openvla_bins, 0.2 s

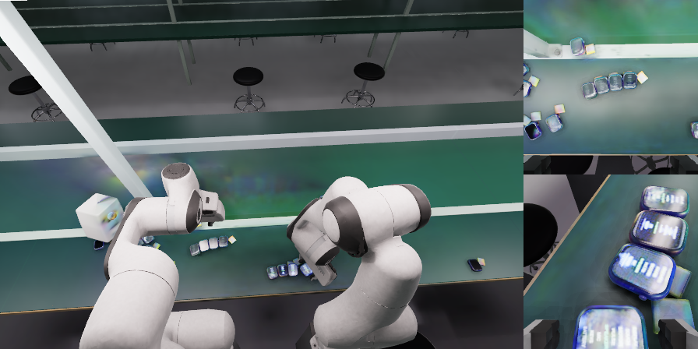R 185 387 1078, -33 74 58, -49 -66 57, 68. L -221 166 888, -1 63 78, 100 -3 4, 78. Camera 1107, -1 -63 -78

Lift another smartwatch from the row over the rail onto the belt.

128 128 128 128 129 127 223 128 128 128 128 128 128 255
